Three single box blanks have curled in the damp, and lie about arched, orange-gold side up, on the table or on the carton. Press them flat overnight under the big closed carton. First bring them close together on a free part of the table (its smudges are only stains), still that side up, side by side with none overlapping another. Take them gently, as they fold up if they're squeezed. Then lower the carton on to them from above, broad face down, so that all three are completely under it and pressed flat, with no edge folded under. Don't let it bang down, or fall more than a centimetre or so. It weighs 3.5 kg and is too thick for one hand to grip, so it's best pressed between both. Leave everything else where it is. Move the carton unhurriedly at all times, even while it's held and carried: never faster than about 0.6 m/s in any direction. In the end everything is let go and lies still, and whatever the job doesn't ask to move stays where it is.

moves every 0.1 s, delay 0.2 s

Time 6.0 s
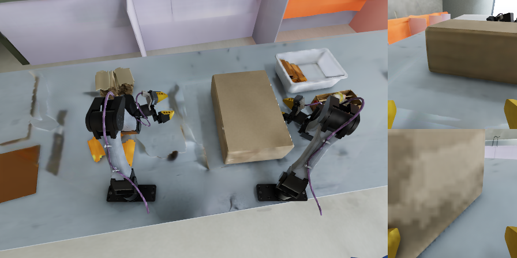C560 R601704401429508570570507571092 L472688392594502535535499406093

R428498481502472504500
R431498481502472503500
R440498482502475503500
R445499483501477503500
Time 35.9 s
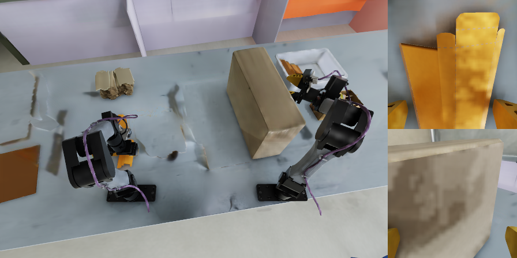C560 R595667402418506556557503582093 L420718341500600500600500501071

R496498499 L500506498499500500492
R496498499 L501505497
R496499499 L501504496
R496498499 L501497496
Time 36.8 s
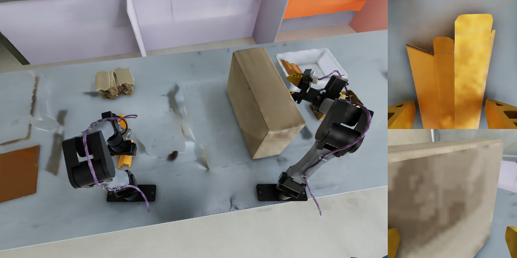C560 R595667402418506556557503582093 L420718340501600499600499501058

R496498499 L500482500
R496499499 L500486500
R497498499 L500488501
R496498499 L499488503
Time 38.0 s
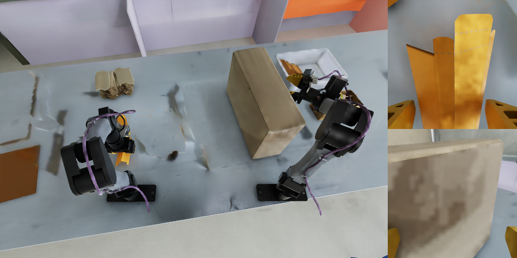C560 R595667402418506556557503582093 L420711340501600499600499501058

R496498499
R496498499
R496498499 L509493501500505500500
R496499499 L518486501500510500500
R496498499 L530487501500518500500
R496498499 L536493498499521499500
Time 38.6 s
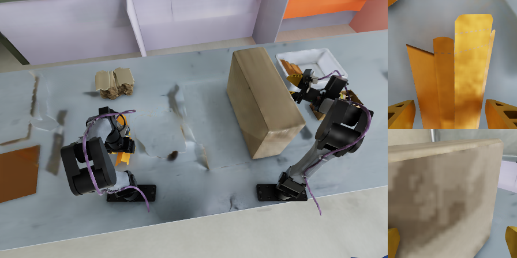C560 R595667402418506556557503582093 L421710341500600499600500498058

R497498499 L539499495498523499500
R496498499 L539501495498523499500
R496498499 L539502496498524500500
R496498499 L539502496498524500500
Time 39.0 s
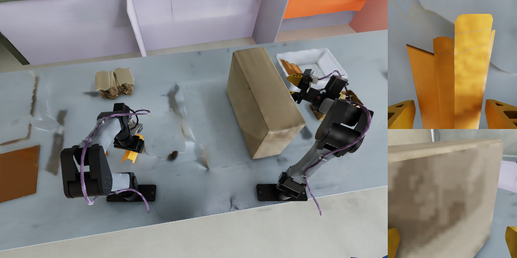C560 R595667402418506556557503582093 L432706342500600501596500473058

R496498499 L540502497499524500500
R496499499 L541502499498524500500
R496498499 L542503499498523500500
R496498499 L543504500498522500500
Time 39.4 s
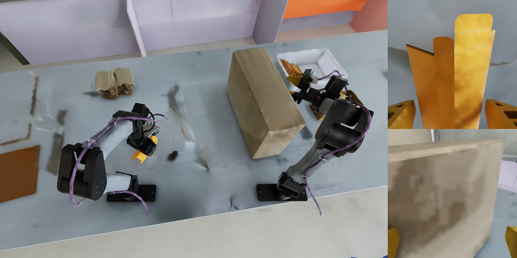C560 R595667402418506556557503582093 L446706341500600501585500447058

R496499499 L531504501499516500500
R496498499 L533504502499515500500
R496498499 L537504503499515500500
R497498499 L538504503500515499500
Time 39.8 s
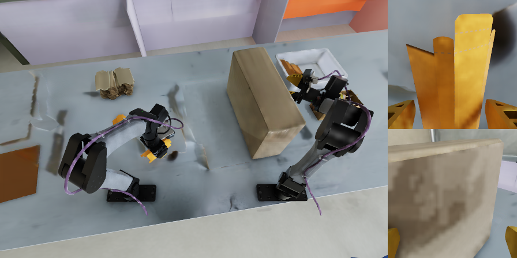C560 R595667402418506556557503582093 L458706340500600499570500429058

R496499499 L540505503500515499500
R496498499 L542505503500514499500
R496498499 L548505504500515499500
R496498499 L535506504500511499500
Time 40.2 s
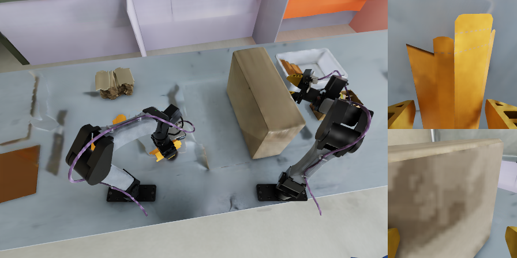C560 R595667402418506556557503582093 L469705341499600499557500418058

R496498499 L534506503500509499500
R496498499 L537506502499510500500
R496498499 L546506502499512500500
R496499499 L536507500499510500500
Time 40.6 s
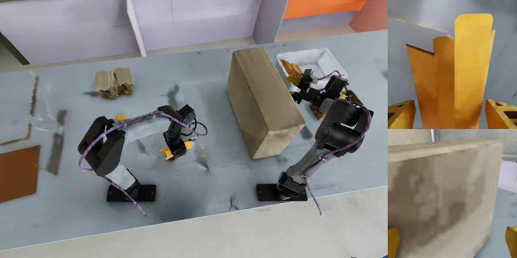C560 R595667402418506556557503582093 L481705342499600500546500411058

R496498499 L533508498498508501500
R496499499 L534508498498508501500
R496498499 L543508498498510501500
R496498499 L532509496498508502500
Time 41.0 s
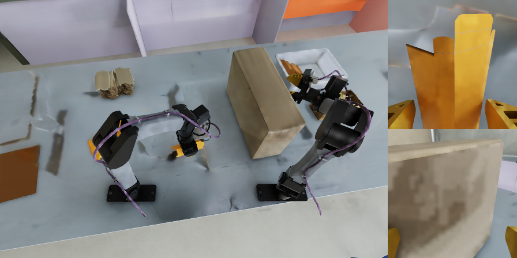C560 R595667402418506556557503582093 L493704343501600501536501407058

R496498499 L530510495497507503500
R496498499 L531511495497507504500
R496498499 L538512496497508504500
R496499499 L530513495497507504500
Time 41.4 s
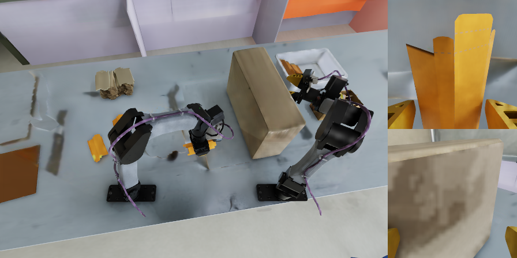C560 R595667402418506556557503582093 L506704344502600502528501404058

R496498499 L518522494497505504500
R496498499 L508528495497503504500
R496498499 L507532495497503504500
R496498499 L509531497498503503500
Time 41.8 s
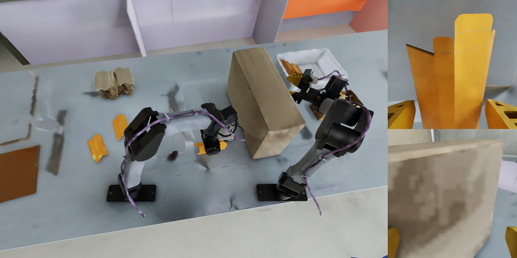C560 R595667402418506556557503582093 L516705344502600502522501402058

R496498499 L511527498499503501500
R496498499 L510524499
R496498499 L509522500
R496498499 L507523500
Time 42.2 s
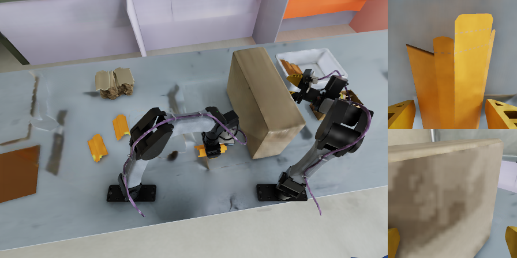C560 R595667402418506556557503582093 L517710343499600500521500402058

R496498499 L504525498
R496498499 L502526497
R496498499 L501525496498501502500
R496498499 L499526495498501503500
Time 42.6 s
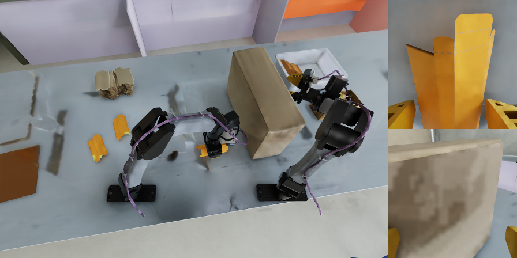C560 R595667402418506556557503582093 L519712344501600501521501402058

R496498499 L497525495498501503508
R496498499 L497523495498501503508
R496498499 L497521495498501503518
R496498499 L497520495498501503514
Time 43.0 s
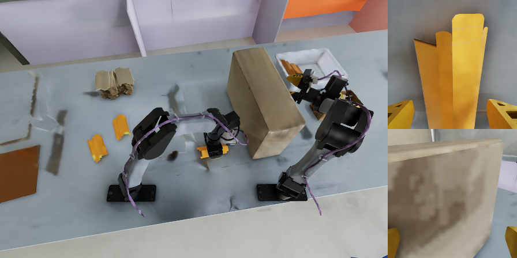C560 R595667402418506556557503582093 L520713345501600501521501402064

R496498499 L497520495498501503508
R496498499 L497520494498501503500
R496498499 L497518495498501503500
R496498499 L498511496
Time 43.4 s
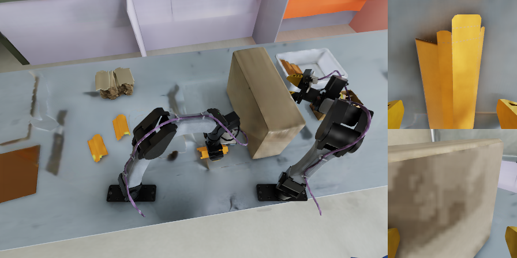C560 R595667402418506556557503582093 L519714344501600501520501402080

R496498499 L500504499
R496498499
R496498499
R496498499
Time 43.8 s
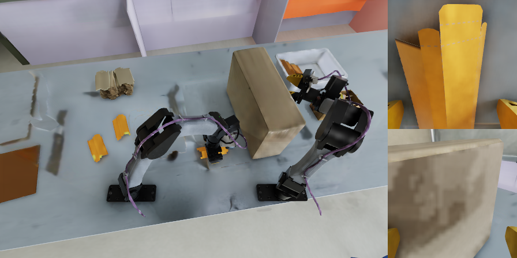C560 R595667402418506556557503582093 L519718343499600499520500402080

R496498499
R496498499
R496498499 L499484500
R496498499 L498470500
R496498499 L484467504499495500500
R496498499 L473464510500491499500
R496498499 L464464513501487498500
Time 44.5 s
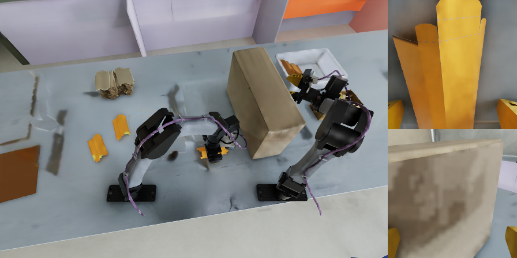C560 R595667402418506556557503582093 L518718343497600499520499402080

R496498499 L455472516501483498500
R496498499 L452481514500481499500
R496498499 L453486513500480499500
R496498499 L456488515501479499500
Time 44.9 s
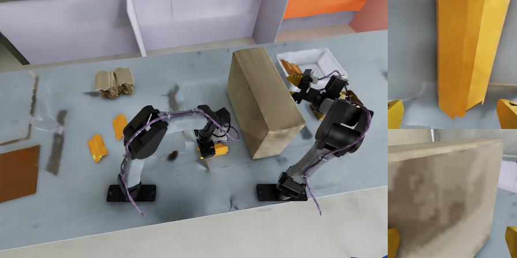C560 R595667402418506556557503582093 L508711346498600499529500404080

R496498499 L459487517502478497500
R496498499 L465487517503480496500
R496498499 L465487517503479496500
R496498499 L464487518503478497500
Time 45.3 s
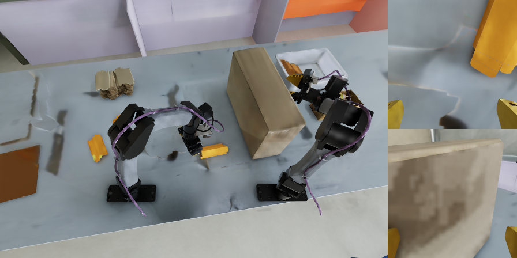C560 R595667402418506556557503582093 L492711349496600496546499411080

R496498499 L469488516503480497500
R496498499 L467489516503479497505
R496498499 L465489516504478497505
R496498499 L470489514504480497500
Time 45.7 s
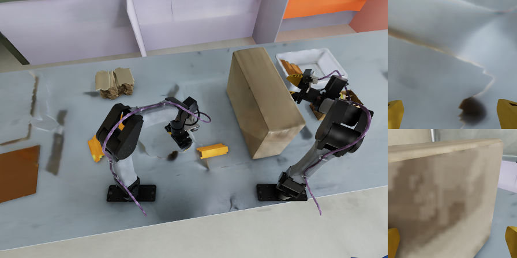C560 R595667402418506556557503582093 L480710354497600496562499422081

R496498499 L468489515504479497500
R496498499 L467489516504478498500
R496498499 L471490513503480498500
R496498499 L469490514503479498500
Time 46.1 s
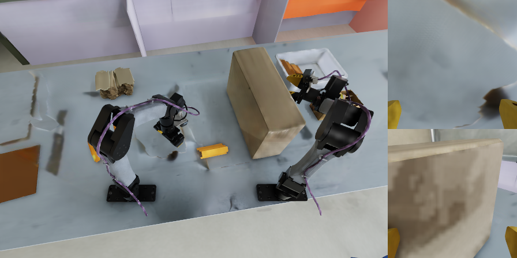C560 R595667402418506556557503582093 L469710357498600496576499434084

R496498499 L467490513503478498500
R496498499 L471490511503481498500
R496498499 L468490512504479499500
R496498499 L467490513504478499500
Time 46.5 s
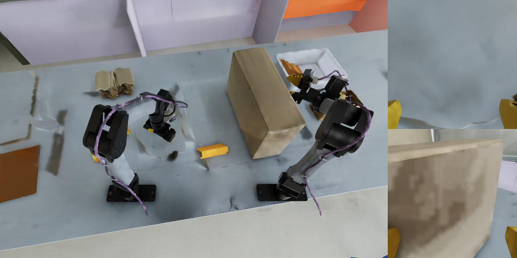C560 R595667402418506556557503582093 L459710361498600496587499451084

R496498499 L473490511504481499500
R496498499 L468490513504479499500
R496498499 L466490514504478499500
R496498499 L472490514504481499500
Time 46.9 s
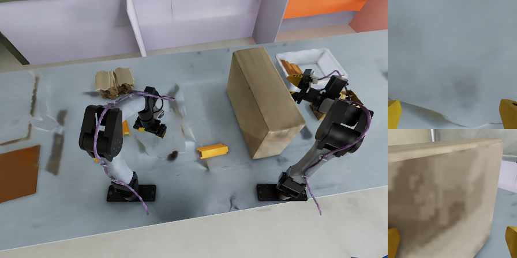C560 R595667402418506556557503582093 L449710363499600496595500467084

R496498499 L468490516504479499505
R496498499 L467490519504479499505
R496498499 L471490519504481499500
R496498499 L466491521503479499500
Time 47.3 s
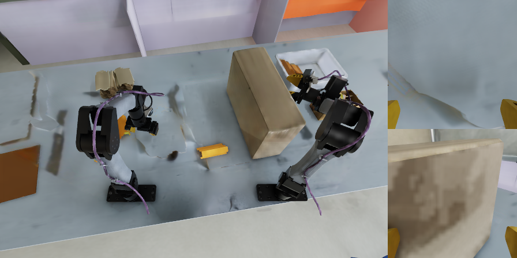C560 R595667402418506556557503582093 L439710365500600496599500485088

R496498499 L464493519502479500500
R496498499 L466493518502481500500
R496498499 L464493516502480500500
R496498499 L467492515501482500500
